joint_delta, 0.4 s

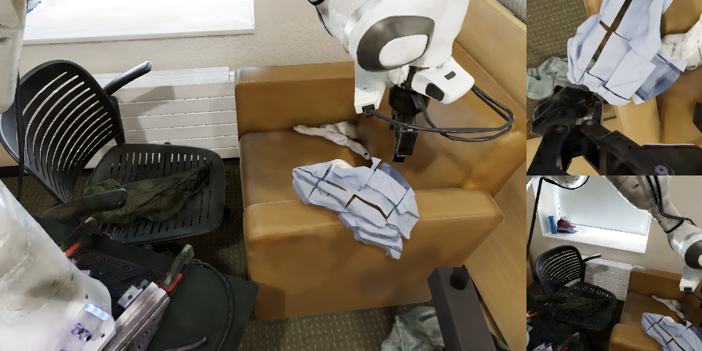R joints -25 34 -23 -99 18 136 24, 488 -492 131, 6 -7 -100, 99 16 4, 88. Camera -106 -394 642, 63 21 -75, 31 -95 -1

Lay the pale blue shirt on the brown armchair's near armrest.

done
